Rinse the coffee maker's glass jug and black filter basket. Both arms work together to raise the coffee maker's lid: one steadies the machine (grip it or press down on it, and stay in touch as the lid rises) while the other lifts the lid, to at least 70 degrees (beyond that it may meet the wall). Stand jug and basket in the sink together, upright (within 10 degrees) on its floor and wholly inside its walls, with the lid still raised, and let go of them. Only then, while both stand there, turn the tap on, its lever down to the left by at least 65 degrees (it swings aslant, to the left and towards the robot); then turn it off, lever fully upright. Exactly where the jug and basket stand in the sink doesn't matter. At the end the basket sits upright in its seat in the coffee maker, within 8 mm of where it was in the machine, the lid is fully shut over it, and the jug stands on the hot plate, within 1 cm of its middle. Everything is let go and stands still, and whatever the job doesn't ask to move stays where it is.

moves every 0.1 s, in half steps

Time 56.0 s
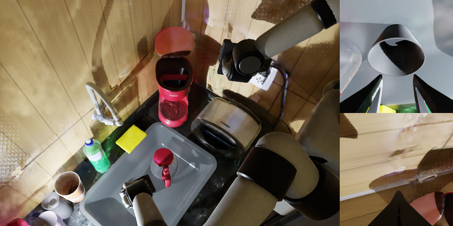C556 R544636406508525597490596476000e600561356 L466738323482593532412500452038e505634255

hold
hold
L496520508500500500508
L495536512498500501508
L500540518500502500505
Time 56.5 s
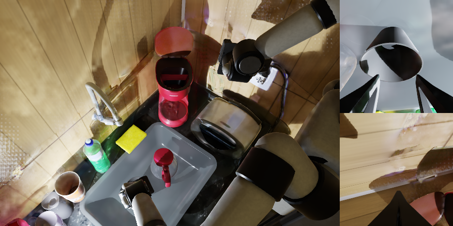C556 R544636406508525597490596476000e600561356 L465742324482593531413499451046e505637257

L505524516
L497516513503502500506
L493516511501500502506
L496518511
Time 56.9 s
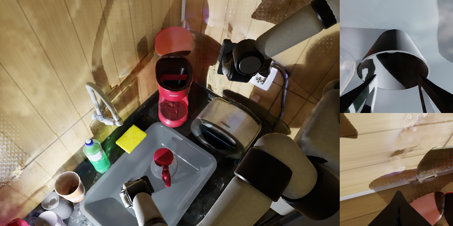C556 R544636406508525597490596476000e600561356 L465746325482593531413500451051e505641259

L503516513
L498514510
L494514508
L498514510e495502519
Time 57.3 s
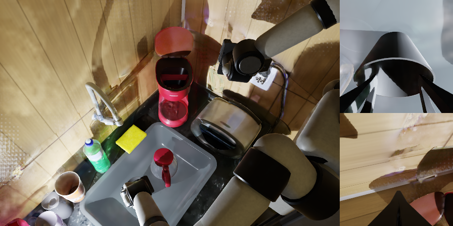C556 R544636406508525597490596476000e600561356 L464749326481593531413499451051e505643261

L502510512e494496521
L499500511502502499516
L494492515503502500516
L496496508501500502510
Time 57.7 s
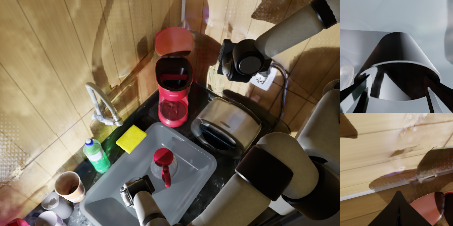C556 R544636406508525597490596476000e600561356 L465750327482593531412500452066e504643263

L501500504
L499498506
L498498504
hold
L500500503501500502518
L498500501501500502518
